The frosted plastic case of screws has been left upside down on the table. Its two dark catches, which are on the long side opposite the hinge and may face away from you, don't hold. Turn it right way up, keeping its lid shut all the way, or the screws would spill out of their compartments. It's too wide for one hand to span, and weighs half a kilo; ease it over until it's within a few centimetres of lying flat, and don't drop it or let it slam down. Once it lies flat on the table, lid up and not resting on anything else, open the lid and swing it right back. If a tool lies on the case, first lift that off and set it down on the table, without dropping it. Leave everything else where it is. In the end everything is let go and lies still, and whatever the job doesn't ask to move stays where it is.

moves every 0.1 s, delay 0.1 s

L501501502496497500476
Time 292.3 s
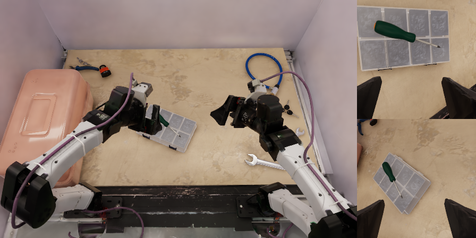C561 R540693363450544574583550526085 L477706359550570551585471457085

L501502505493493500476
L503502509487488500482
L505497514484483500500
L506493518483479500500
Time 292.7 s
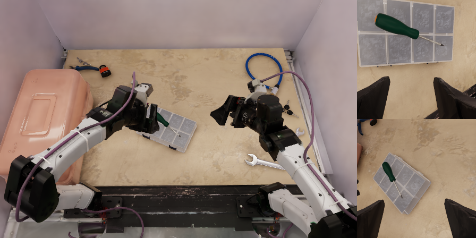C561 R540693363450544574583550526085 L477709359545575547588469464061

L505495518483477500500
L503499515482476502500
L503502513481476502500
L503502514482475503500
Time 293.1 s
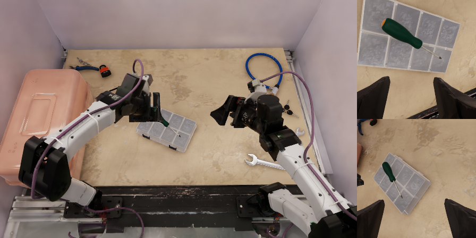C561 R540693363450544574583550526085 L479709366535583542593467488061

L503503513482475504500
L503503512483474505500
L503504511484474506500
L502505509485473507500
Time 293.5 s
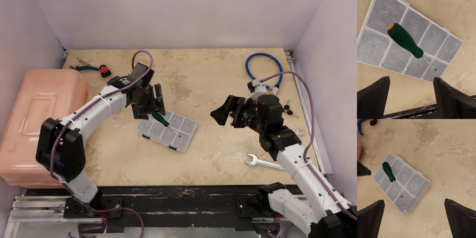C561 R540693363450544574583550526085 L481711371524591534594470515061

L502506508485473508500
L501508507486473509500
L500509507486472510500
L498511503487472511500
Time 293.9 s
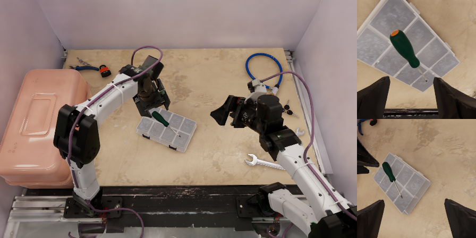C561 R540693363450544574583550526085 L483714376510596526589479541061

L497510501488474512500
L496507498491479510500
L495505496493484509500
L494505495495487508500
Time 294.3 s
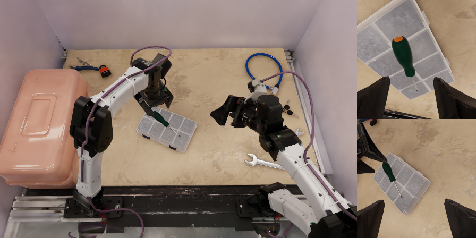C561 R540693363450544574583550526085 L484718379498599517579491561061

L495505495496489507500
L497506497497490507500
L498507497497491507500
L498504498497493506500
